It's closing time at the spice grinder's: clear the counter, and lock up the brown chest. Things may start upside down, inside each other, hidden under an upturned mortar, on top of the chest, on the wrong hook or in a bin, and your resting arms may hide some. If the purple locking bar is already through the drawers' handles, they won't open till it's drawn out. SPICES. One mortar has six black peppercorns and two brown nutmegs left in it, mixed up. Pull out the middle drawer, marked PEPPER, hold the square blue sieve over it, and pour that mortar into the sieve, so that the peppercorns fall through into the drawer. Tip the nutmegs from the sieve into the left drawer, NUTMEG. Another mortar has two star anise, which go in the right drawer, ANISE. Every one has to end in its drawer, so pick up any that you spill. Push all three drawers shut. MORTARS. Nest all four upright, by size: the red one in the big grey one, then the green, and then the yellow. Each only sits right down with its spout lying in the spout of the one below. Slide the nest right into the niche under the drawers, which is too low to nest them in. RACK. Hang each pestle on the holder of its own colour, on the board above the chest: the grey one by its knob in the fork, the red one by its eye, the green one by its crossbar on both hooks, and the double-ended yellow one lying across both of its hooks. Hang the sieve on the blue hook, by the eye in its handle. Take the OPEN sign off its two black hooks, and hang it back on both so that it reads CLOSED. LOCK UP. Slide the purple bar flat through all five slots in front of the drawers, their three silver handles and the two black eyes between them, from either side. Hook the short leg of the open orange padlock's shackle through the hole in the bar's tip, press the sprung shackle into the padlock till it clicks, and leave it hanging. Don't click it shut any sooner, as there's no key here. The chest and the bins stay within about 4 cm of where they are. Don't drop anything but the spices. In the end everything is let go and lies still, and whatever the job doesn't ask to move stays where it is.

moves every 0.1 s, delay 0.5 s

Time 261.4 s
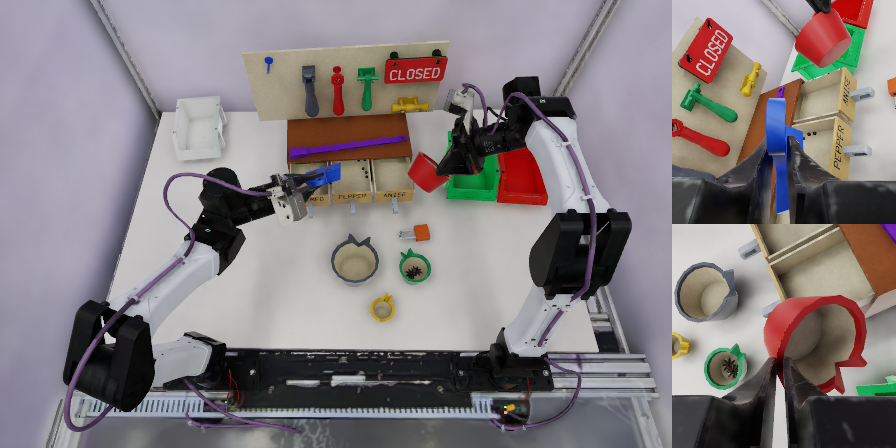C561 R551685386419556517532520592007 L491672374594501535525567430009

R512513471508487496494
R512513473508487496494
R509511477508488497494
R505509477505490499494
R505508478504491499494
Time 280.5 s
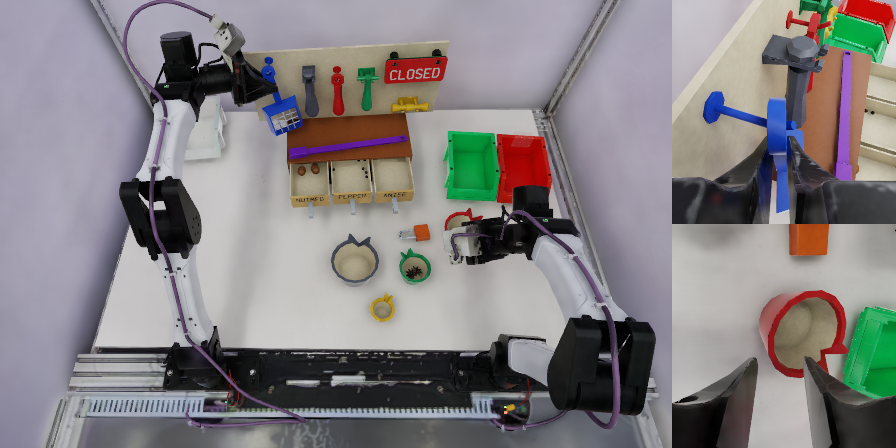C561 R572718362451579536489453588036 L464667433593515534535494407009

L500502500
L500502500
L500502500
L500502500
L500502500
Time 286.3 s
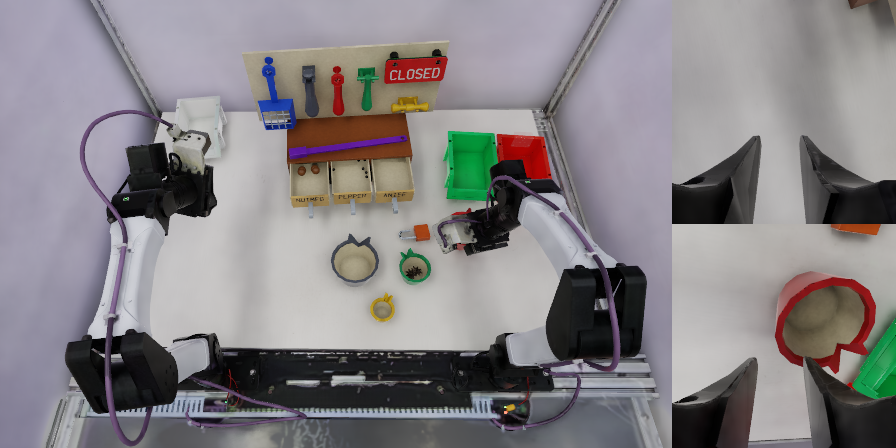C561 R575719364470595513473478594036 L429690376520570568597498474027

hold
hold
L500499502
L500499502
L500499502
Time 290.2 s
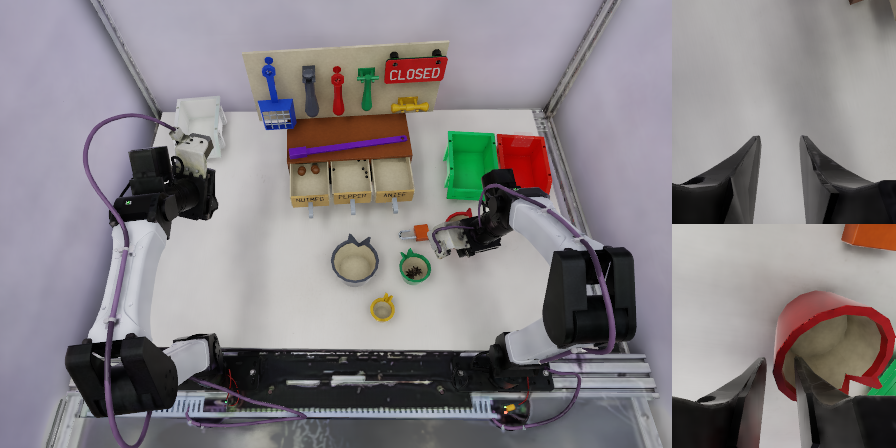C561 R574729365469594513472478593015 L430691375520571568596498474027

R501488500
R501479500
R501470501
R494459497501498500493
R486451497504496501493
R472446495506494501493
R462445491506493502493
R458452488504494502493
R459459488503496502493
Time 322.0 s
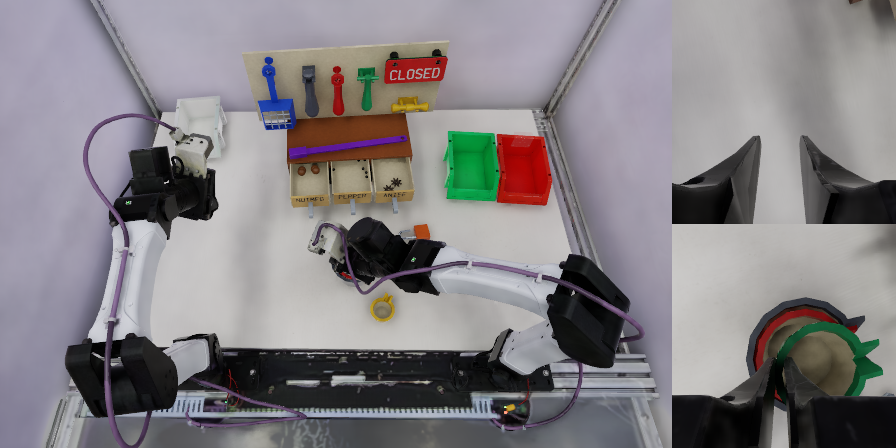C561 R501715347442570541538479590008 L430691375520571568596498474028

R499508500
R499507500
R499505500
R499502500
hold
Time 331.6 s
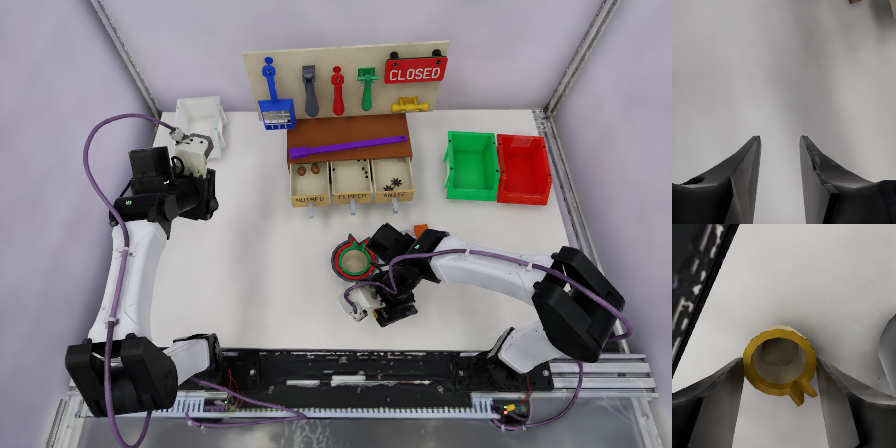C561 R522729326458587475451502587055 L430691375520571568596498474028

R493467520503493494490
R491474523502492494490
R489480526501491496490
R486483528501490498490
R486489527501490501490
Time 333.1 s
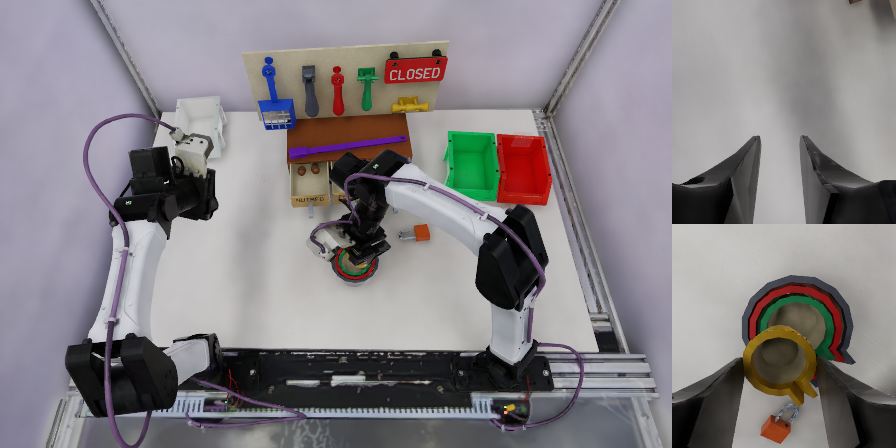C561 R508710351467590472438502578055 L430691375520571568596498474028

R493496499500496505490
R494498499500497505490
R494500499500497505490
R495500498500498504490
R496499497499498504490
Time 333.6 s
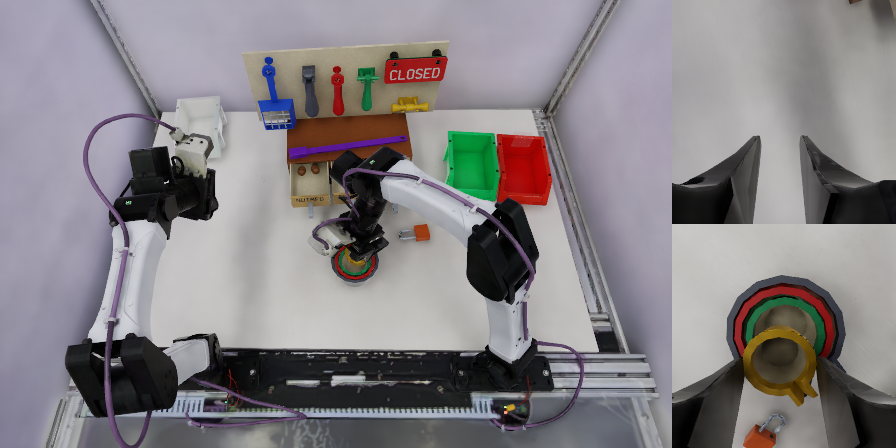C561 R507713353466588468433502574055 L430691375520571568596498474028

R496497497499498504490
R496496497499498503490
R496496497499498503490
R497496497499498503490
R497496498500498503490
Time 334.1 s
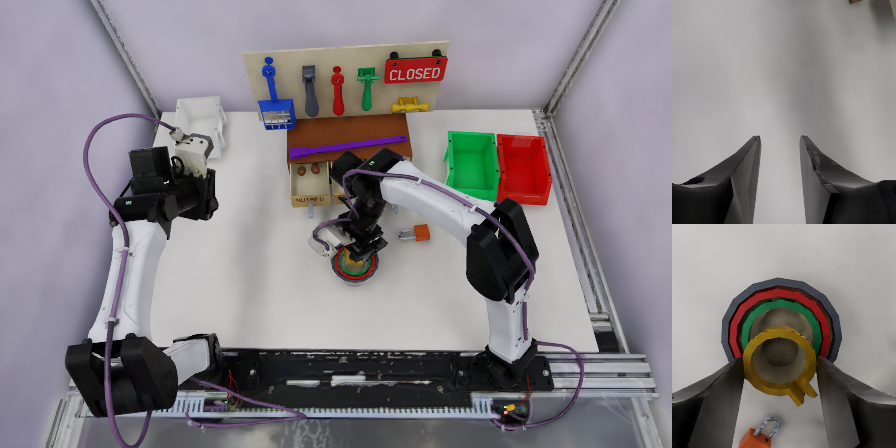C561 R507714354465588468432500573055 L430691375520571568596498474028

R498497498
R499497499
R499497499
R500498500
R500498500
R500498500
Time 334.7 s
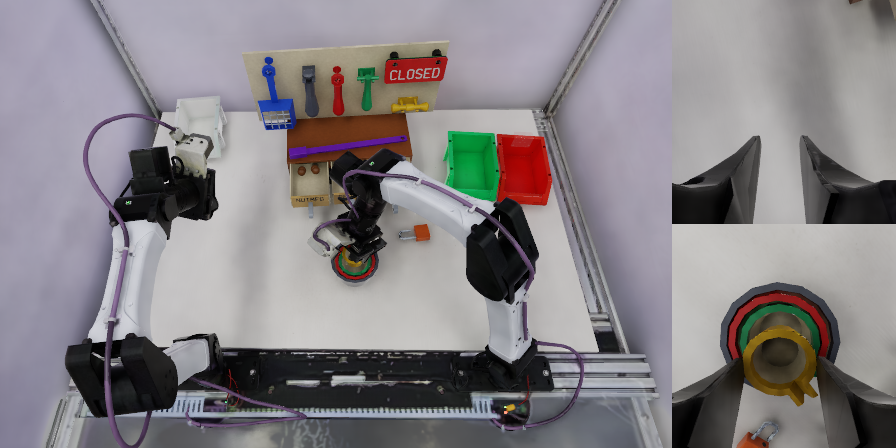C561 R506714353464587467431499573055 L430691375520571568596498474028

R500498500
R500497500
R500497500
R500497500
R500497500
R501504500500502500490
R501508501
R502512501499503500490
R500511502499504501490
R500507503500504501490
R499506503500504501490
R498505503500503501490
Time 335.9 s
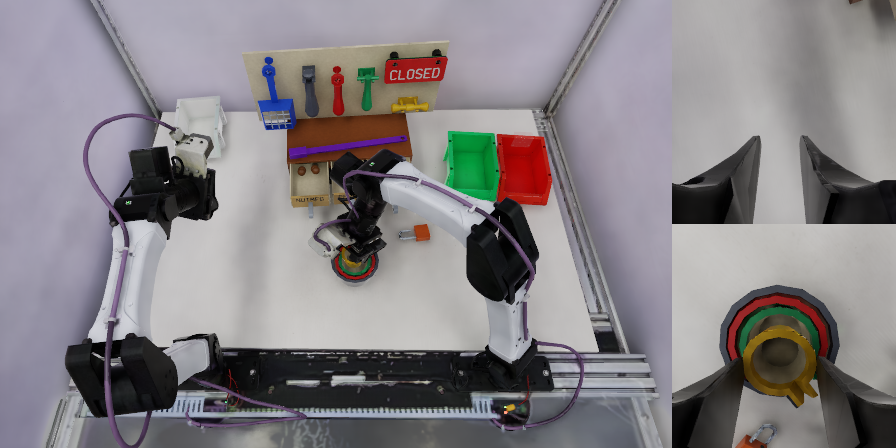C561 R506715353464587466431499572055 L430691375520571568596498474028

R498503502
R499504501
R499506501
R500506501
R500503501
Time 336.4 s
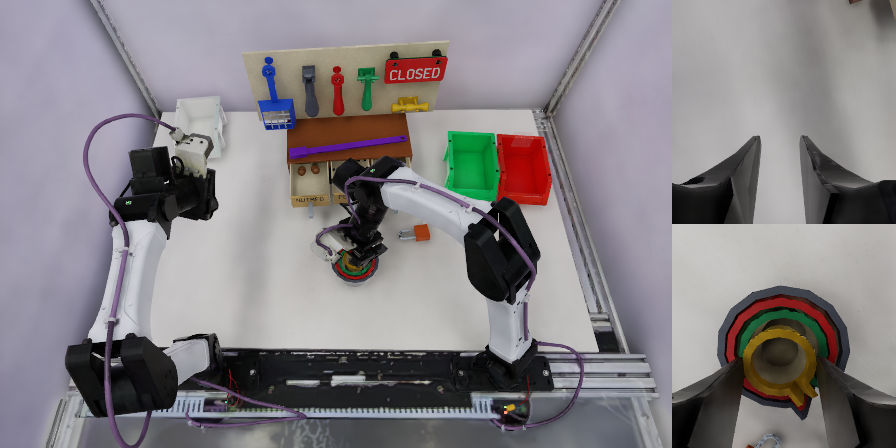C561 R506719353463587466432499573055 L430691375520571568596498474028

hold
hold
hold
hold
R500501500499502499529
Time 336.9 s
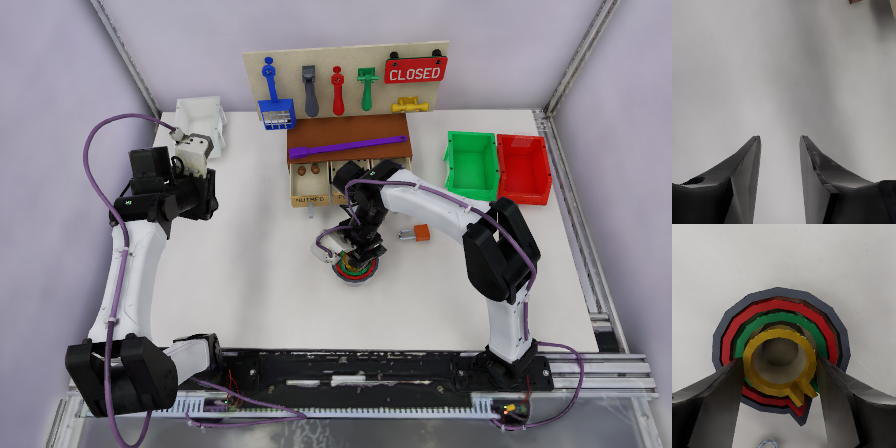C561 R506721353463587467432498573055 L430691375520571568596498474028

R500501500499502499529
R500501500499501499525
hold
hold
hold
hold
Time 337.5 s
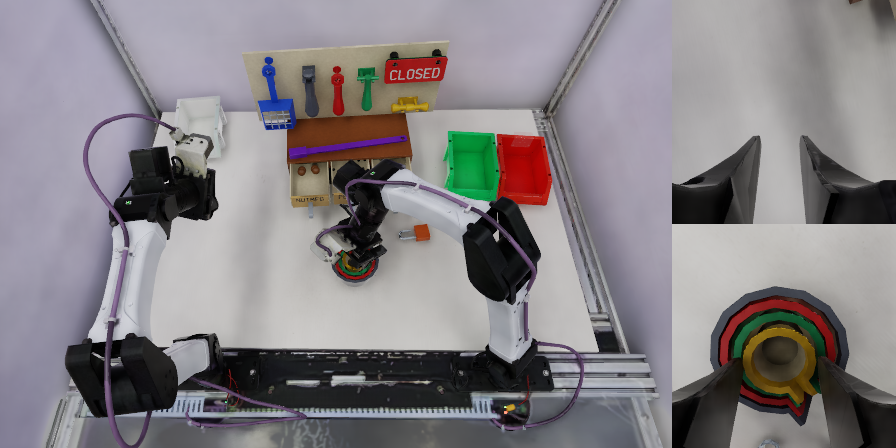C561 R506721353462587467433498574057 L430691375520571568596498474028

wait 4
R500495500
R500489500
R501478500
R501470499
R502474498500507501500 L509503501502499499500
R504481497500515503500 L519507503505499499500
R506488496499522504500 L531512502508498498500
R504488499501525506500 L537515502511497498500
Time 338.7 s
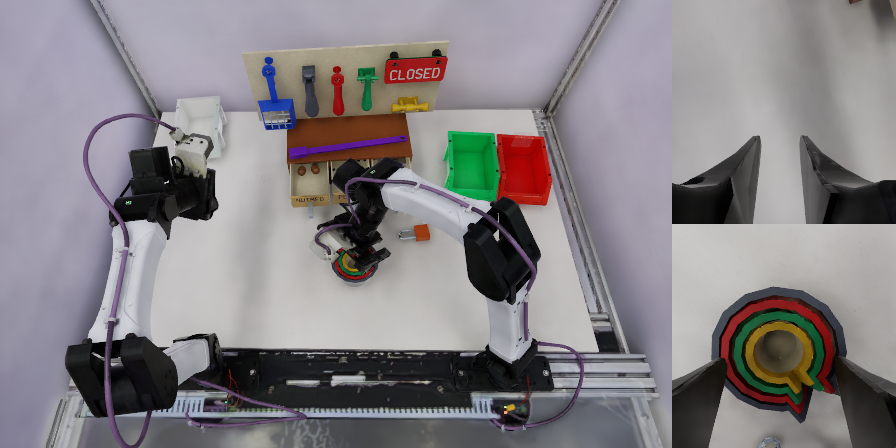C561 R506719354462586468433498575082 L430691375520571568596498474028

R499489504502520507500 L524507505510495498500
R496492507503520507460 L523504507511493498472
R497494509503521507460 L525504509512492497472
R498497507502518506468 L521506506510493498484
R499494510504520506494 L526507504510494497500
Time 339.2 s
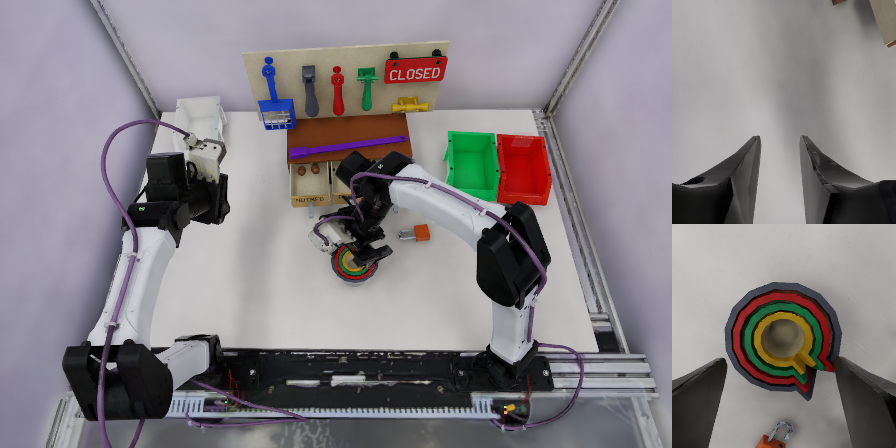C561 R507713353459586471441499580082 L436694374522570568596498471028

R499492513505522507500 L525504506511492497500
R500495512505519505500 L520503506510492497500
R501495515505521505500 L526505504510493497500
R501494518506523506500 L526505507511491496500
R502497516505520505500 L518505507509491497500
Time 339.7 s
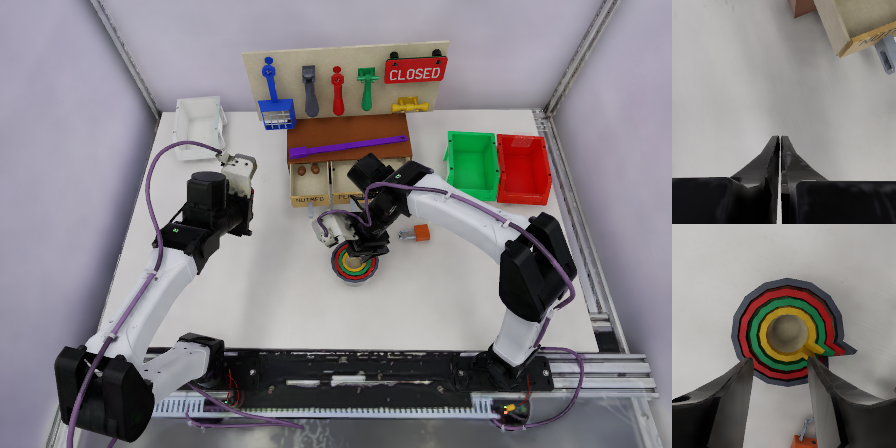C561 R508711352448584483464497593040 L451700372525563574595499469000

R503496517506522505500 L521508508509492497500
R501494520506524506500 L519506512510491496500
R503495521506527506500 L522508515511491496500
R504495523507530506500 L524509515510493495500
R504494525507531507500 L515504520510492495500
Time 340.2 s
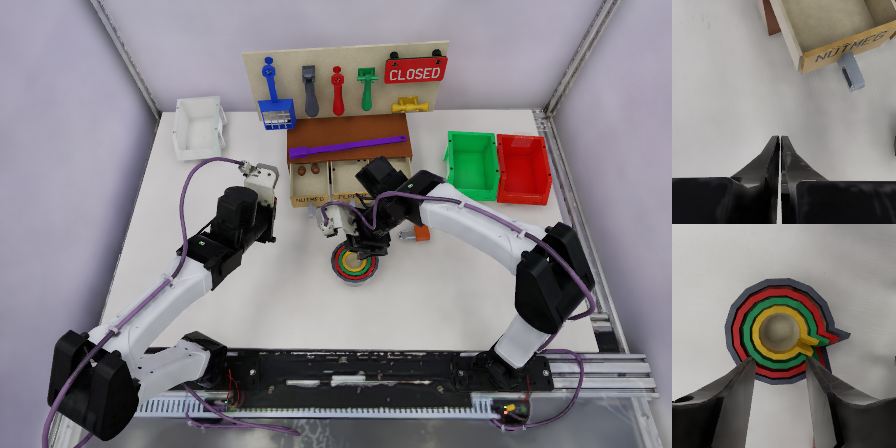C561 R508710353442581494483495598039 L461703372525556579596499471000

R505494526507532507500 L509499523510492495500
R504493527507532507500 L503495525508493495500
R504493527508532507500 L500494526507495496500
R505493528508532507500 L498492520505496497500
R506493528508532508500 L498489516505497497500
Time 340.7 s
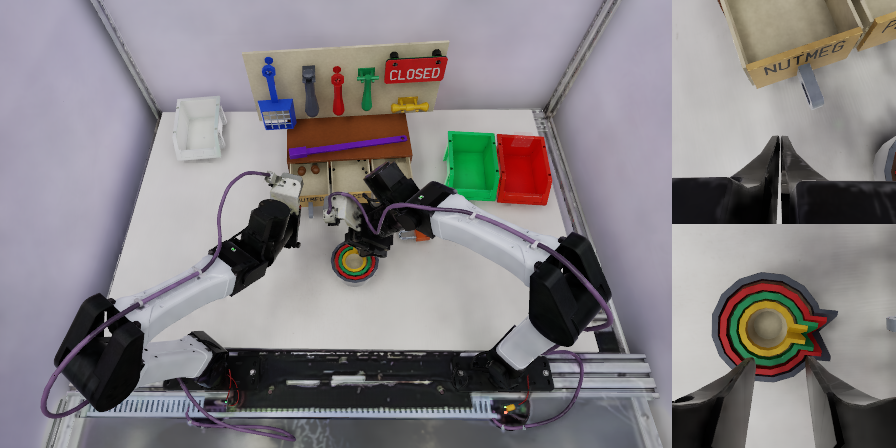C561 R510710356440579512512495599039 L473710374524550583596500472000

R506492527508532508500 L500487512505498497500
R506492527509532508500 L501486510505498497500
R505491526509532507500 L500487510504498498500
R505490525509532507500 L500488509504498498500
R504491524509532507500 L499489508504498498500
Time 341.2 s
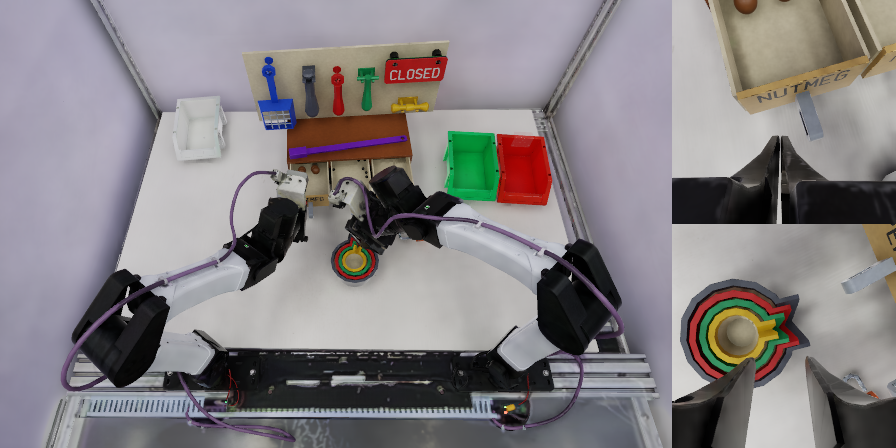C561 R512711362445577533546494589039 L475713379521547586597499476000

R505493524508532507500 L499493506503499499500
R506494524508533507500 L499497503
R506497524508533506500 L499499501
R505497523508531505500
R503495523508530505500
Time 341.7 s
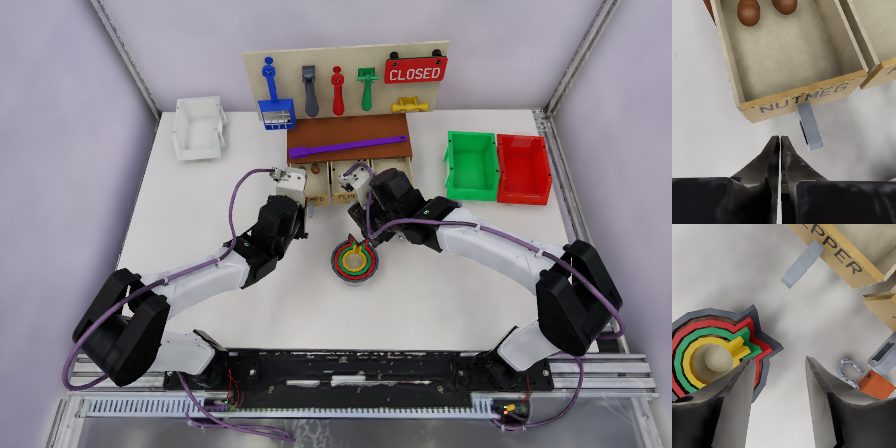C561 R514711368457574552573495568039 L476711381522544587597498477000

R502490523509527505500
R500486522509525505500
R501487519509522504500
R502490515508520503500
R503492513507518502500
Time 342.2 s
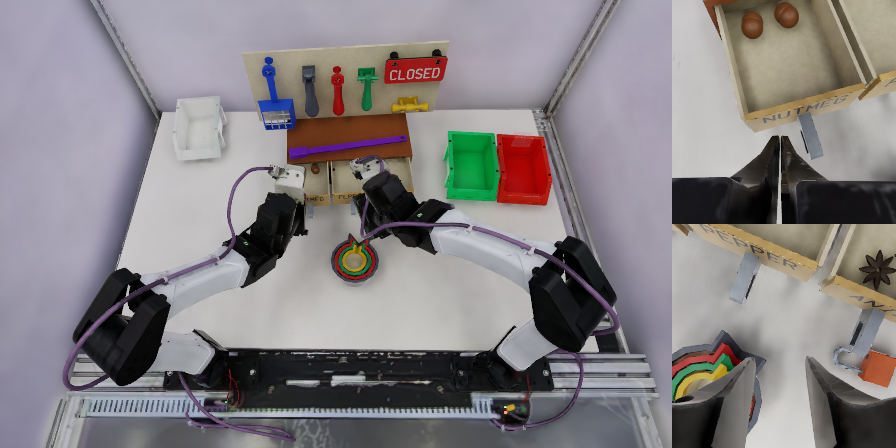C561 R517713373474572565592496540039 L476709382522542588597497477000

R504493512506517501500
R502492514506513500500
R501492515506509500500
R500492515506506499500
R501493516506505499500
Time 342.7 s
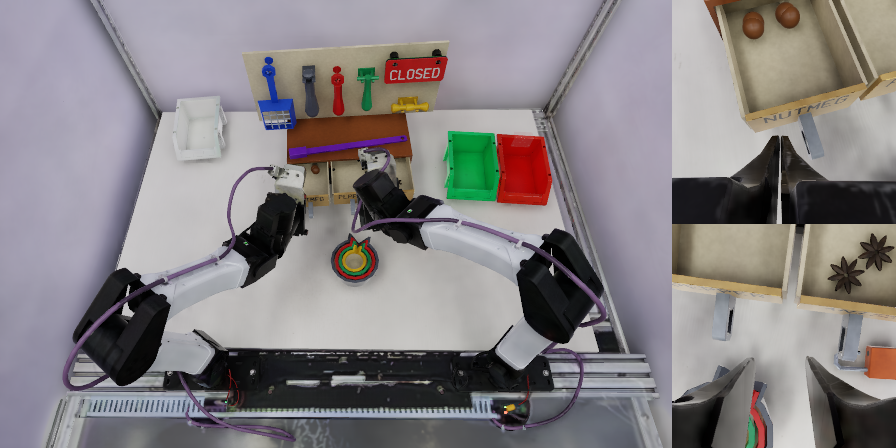C561 R516711377486568572598500519039 L475709382521542588597498477000

R502492517506505499500
R502492515506505499500
R502492513506504499500
R503492512506504499500
R503493512506504498500
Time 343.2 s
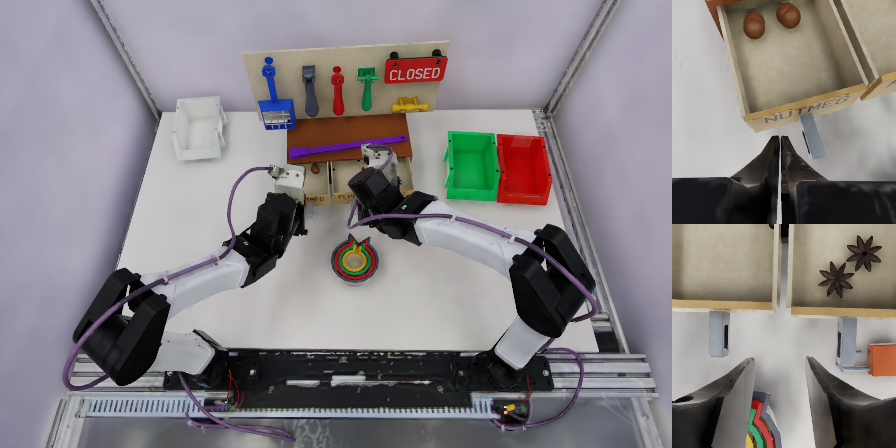C561 R516711379493568573600501509039 L475709382521542588597498478000

R503493511506504498500
R503493511506504498500
R503493510506504499500
R501493509505503500500
R500494507504502500500
R499496504
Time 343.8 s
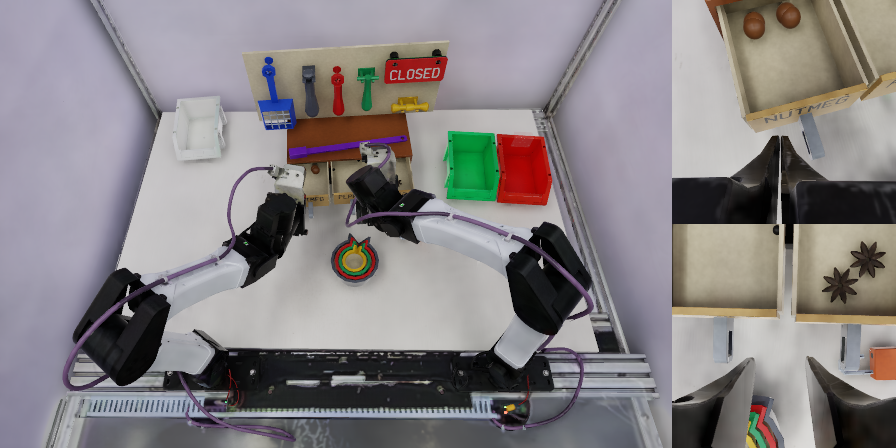C561 R516711381493568573600501508039 L475709382521542588597498478000

R499498502
hold
hold
hold
hold
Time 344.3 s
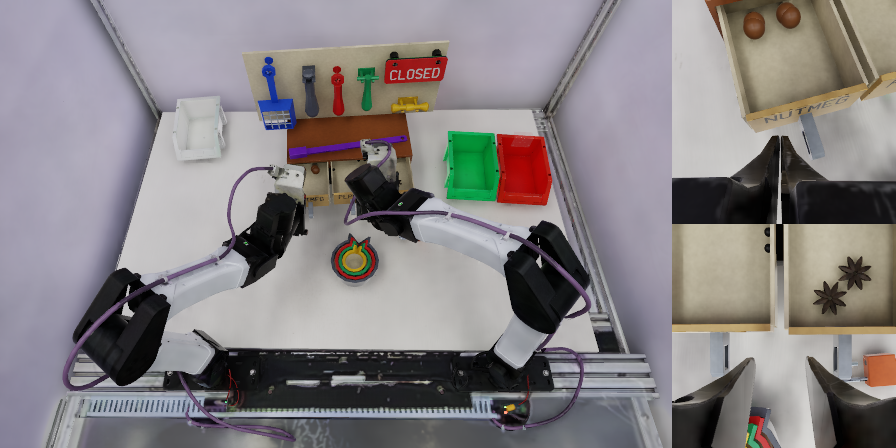C561 R516710383497565576600500505039 L475709382521542588597498478000

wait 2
R499501511 L499500512
R499501522 L498500523
R499501533 L498500534
R499501536 L499500538
R498501536 L501498539
R498500535 L502495538502502498500
R498500525 L503494529503502498500
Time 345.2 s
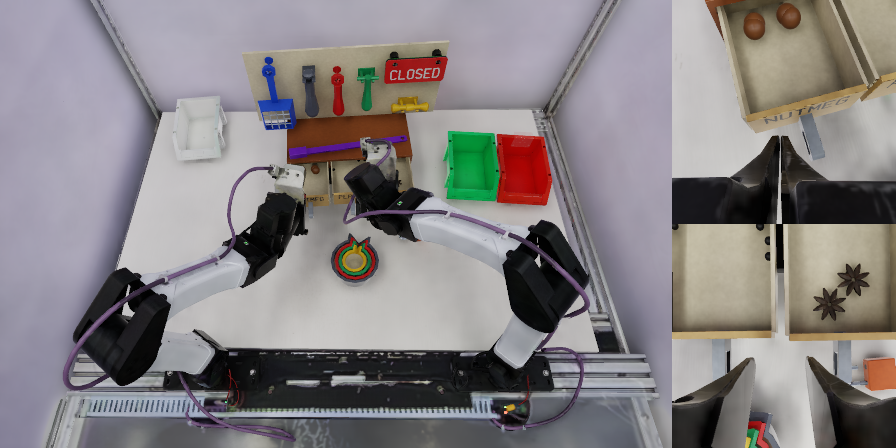C561 R516709385497564577600500504039 L475709383521542588598498478000

R498500521 L504494525503503498500
R498500518 L504494522503503498500
R498499519 L503494524503502498500
R498499517 L502494522503502498500
R498500511 L503494517503502498500
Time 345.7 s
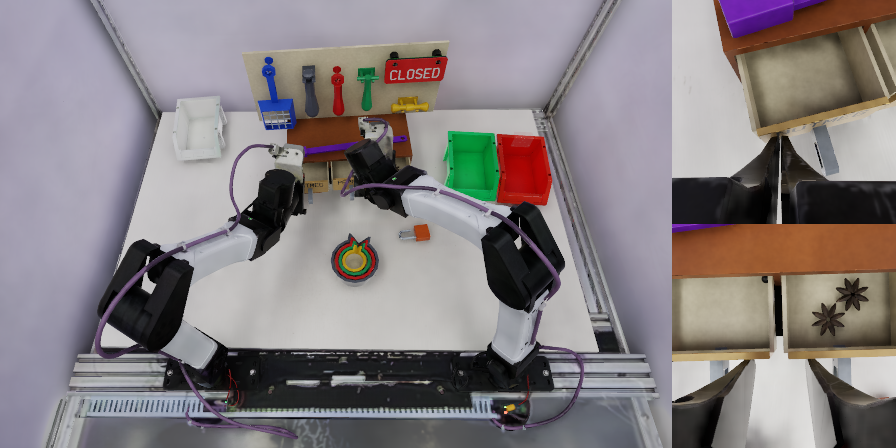C561 R516710399498564577600499503039 L473711396518545588598499480000

R498500509 L503494515503502498500
R498500508 L503494514503502498500
R498500508 L503494513503502498500
R499499508 L503494514503502498500
R498499508 L502494514503502498500
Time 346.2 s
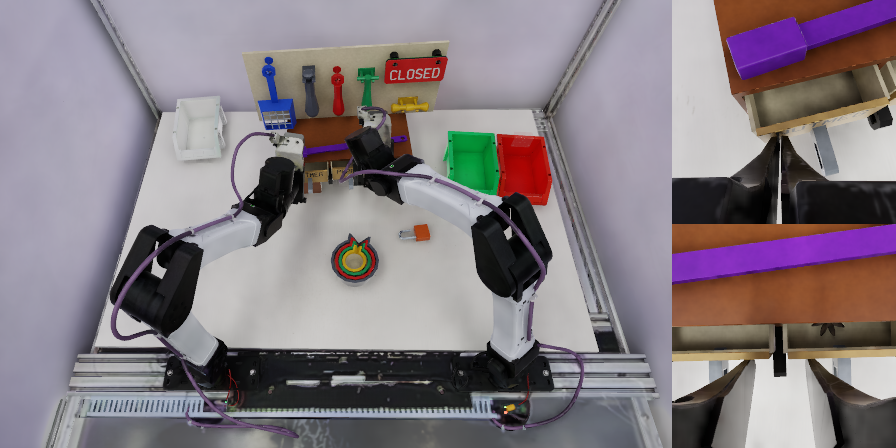C561 R515710405498564577600499503039 L473711403518545588598499481000

R498499507 L503494514503502498500
R498500506 L503494511503502498500
R498500503 L503494509503502498500
L503494507503502498500
L503494507503502498500
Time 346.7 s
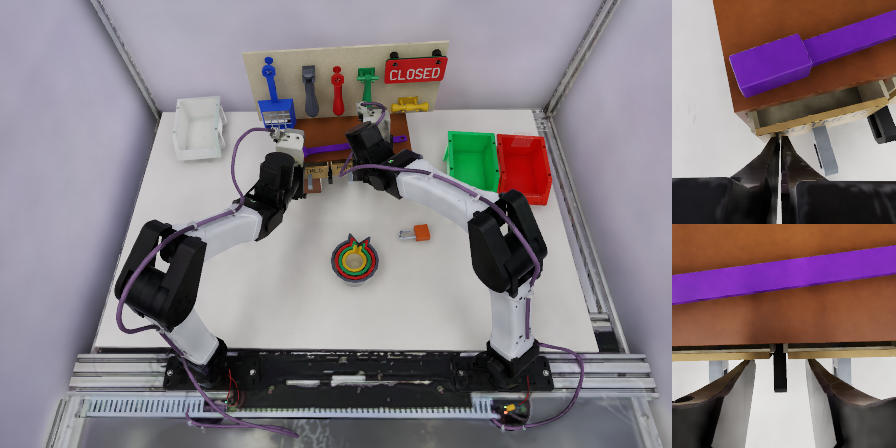C561 R515710408498564577600499503039 L473711406518545588598499481000

L502495507503502498500
L503494507503502498500
L502495506503502498500
L502495505502501498500
L502495503
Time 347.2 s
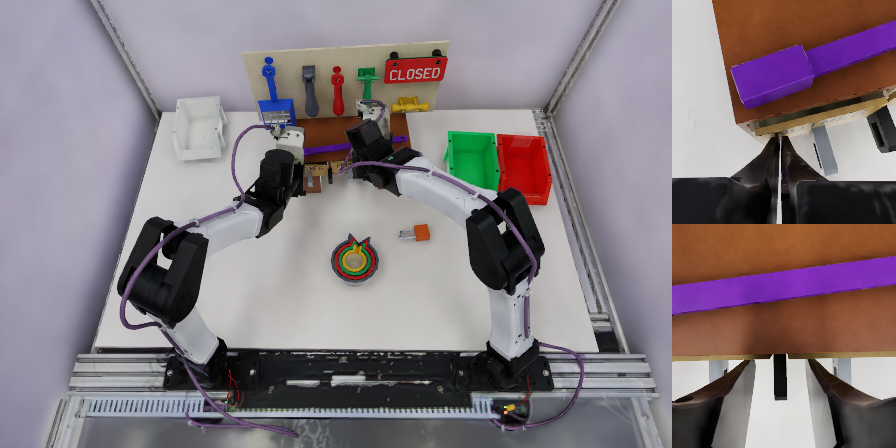C561 R515710410498564577600499503039 L473711407518545588598500480000

L501496502
L501496502
L501496502
L501496502
L501497502
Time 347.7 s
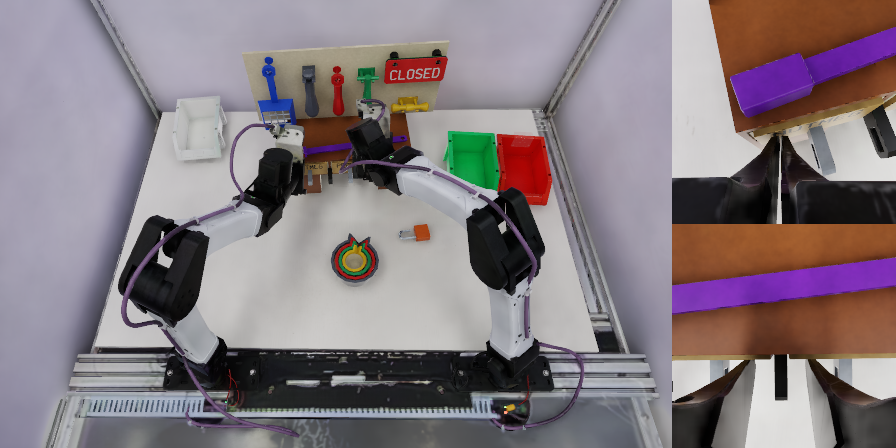C561 R515710410497565576600500504039 L473711409520543588598499479000

L501497502
L501496502
L501496502
L501497502
L500497502
R501490495 L499490496
R501482489 L498484489
R502474484 L496477482
R503466478 L495470476
R508457469503499501500 L488474465494501502500
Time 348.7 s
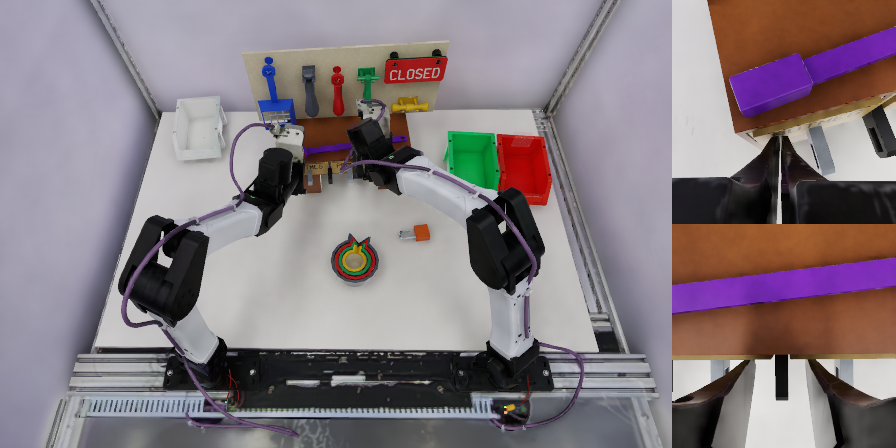C561 R515710410497565576600500505039 L473711409520544588598499478000

R511451459505498502500 L480489456485502506500
R510457450505497502500 L469507452478502508500
R510472445504496501500 L462519450475502510500
R508486448503496500500 L456528450474502510500
R508497450502497499513 L455532450475503510500
R507498451502498499513 L457530451476505509500
R506497451503498500510 L457528452478505508500
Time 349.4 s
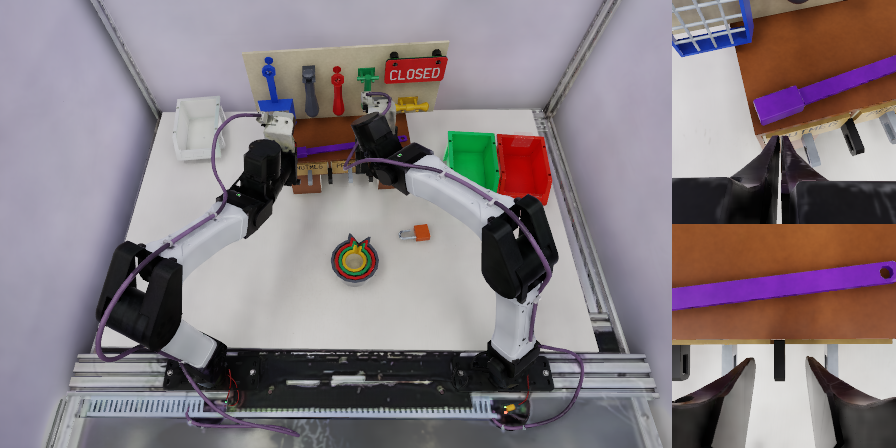C561 R516702408495562578600502505039 L472694405522535591597496478000

R505498448504499501500 L460527453479506507500
R506502445505499501500 L464526454480507507500
R506505448504500501500 L470525456481507506500
R505510449504501501500 L476523459482507505500
R505513451504503501500 L481521461483506503500
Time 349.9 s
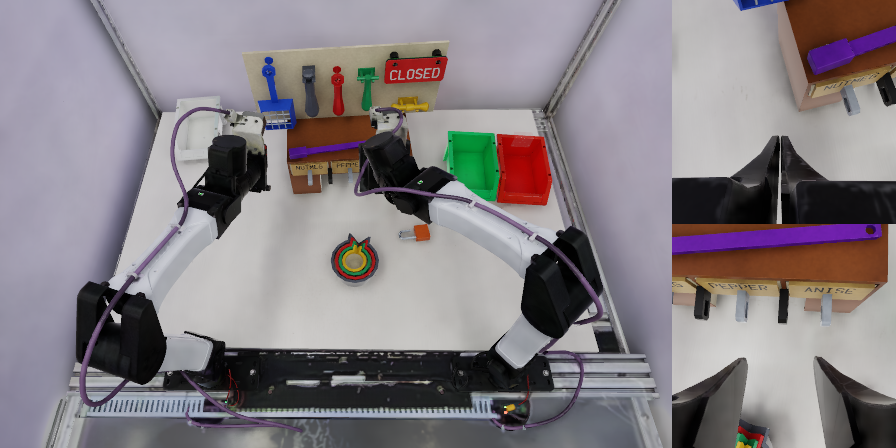C561 R518693390487556582599505512051 L455690395519549585598498480000

R506518450503503501500 L483520463484506503500
R506521450503504501500 L485519463485506502500
R507523452503505501500 L486517464485506502500
R508522457503506501500 L489517465485505501500
R508526459503506500500 L491515466486505501500
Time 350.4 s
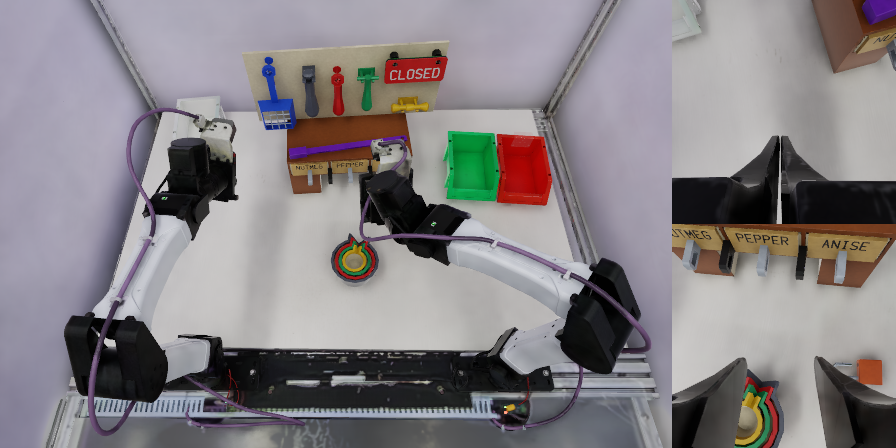C561 R517691374481551584598506518052 L441690388517557580598500479000

R509528460504507500500 L492515465486505500500
R510528463504507499500 L494514465486505500500
R510530465504507499500 L499516468486504499500
R511533467504508498500 L504519472487505499500
R511539468504508496500 L507522474487504499500
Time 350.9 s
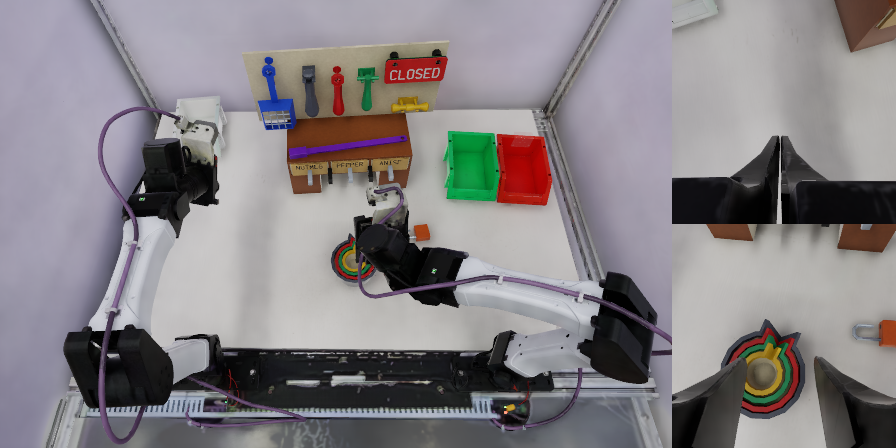C561 R513698355478546586597508521052 L432688384517562577597501478000

R511546469505508495500 L506522475488504499500
R513548472505509494500 L506521476488503499500
R517540480505509493500 L506521477489503499500
R518537486506509493500 L505519478489502499500
R517532491507509494500 L504518481491501499500
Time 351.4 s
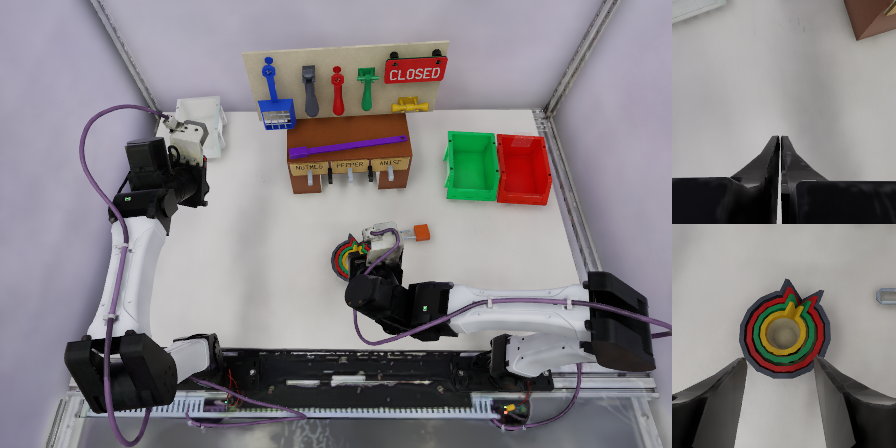C561 R508705341477542588597511521052 L429686381518564575597501476000

R514528496507508494500 L503517485492501499500
R511525499507507493500 L502515489494501499500
R508518505507507495500 L502511494495500499500
R506514508508507495500 L501506498
R508511512507506495500 L500502501
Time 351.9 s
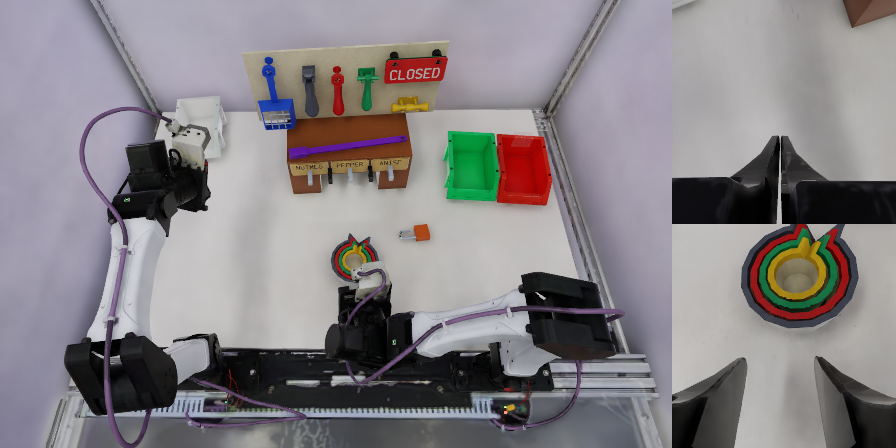C561 R505720332482541589598509516052 L430687378519566572597500474000

R509508514507506495500 L500501502
R509503515507505496500 L500501502
R510501513507504495500 L500501502
R511498512506503494500 L500501502
R513496511506502493500 L499501502
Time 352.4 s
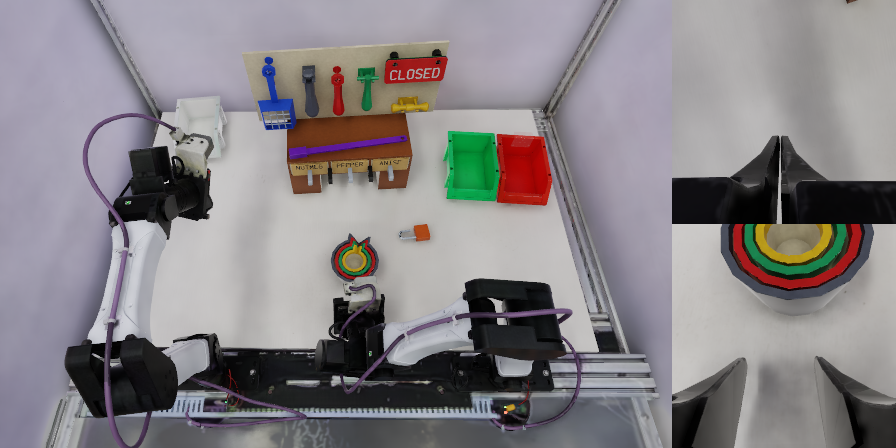C561 R504732331489540591599505510052 L430691374520571568596498473000

R514495512506501493500
R514496512506501492500
R516497511505501492500
R519499507505501491500
R521501504504501490500
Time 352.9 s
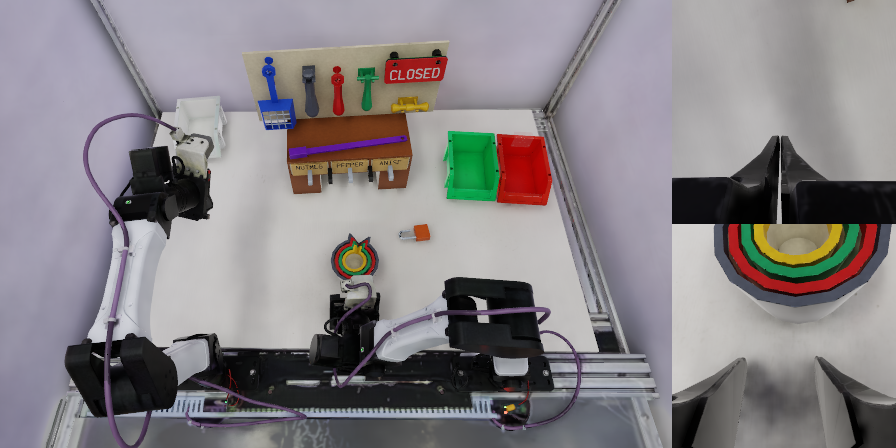C561 R502735335492539592600507506052 L430691374520571567596498473000

R522502501504501490500
R524503500503501489500
R524503500503501490500
R524503500503501490500
R522502500503501490500
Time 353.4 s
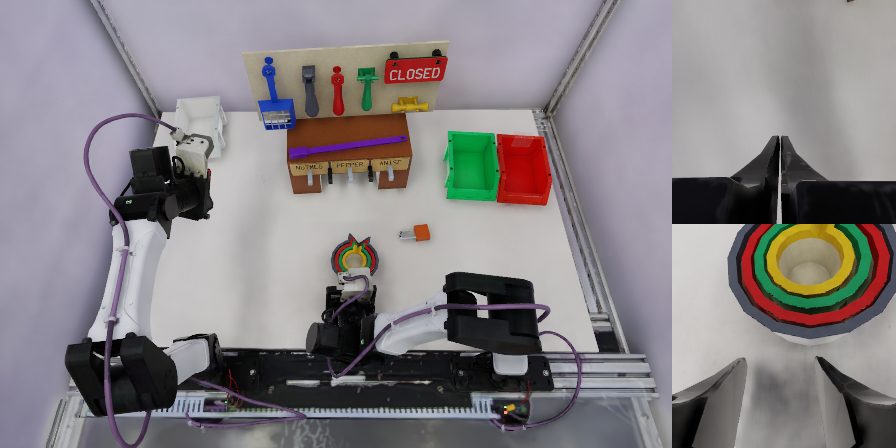C561 R499733339491537593599510505052 L430692374520571567596497474000

R516499500503501493500
R509497501502501496500
R505497501
R502497500
R500498499
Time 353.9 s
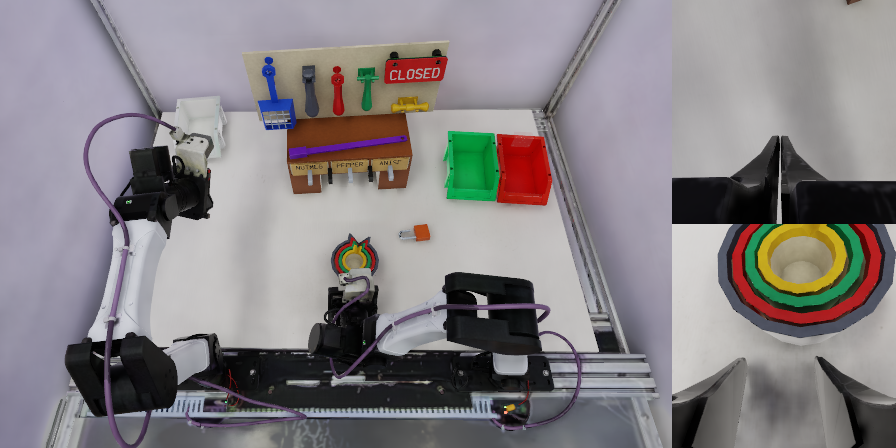C561 R502735339493536593600505506052 L430691375520571568596498474000

hold
hold
hold
hold
R499500504
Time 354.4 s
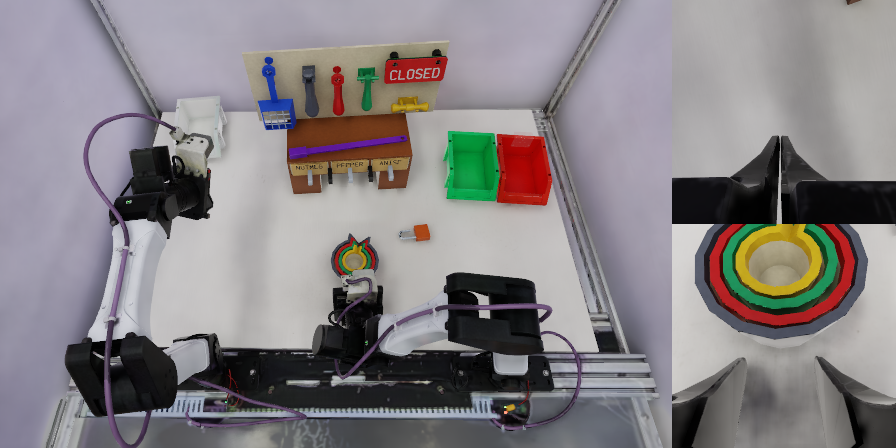C561 R505734340496534594600500504052 L430691375520571568596498474000

R499500509
R499500512
R498500514
R494499521501499502500
R491499528502498502500
R491498536503498503500
R491498542503499503500
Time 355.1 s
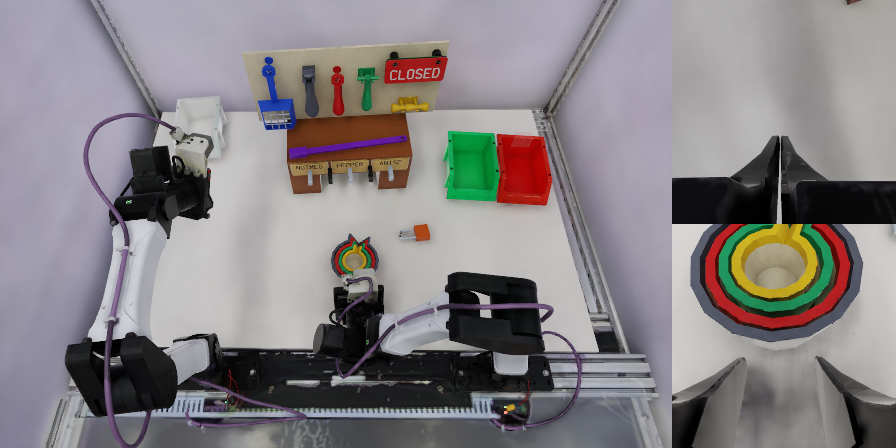C561 R506734341497534594600499504052 L430691375520571568596498474000

R491499542504499502500
R489500541504498502500
R487501540504496502500
R486500540504496503500
R485499542505495503500
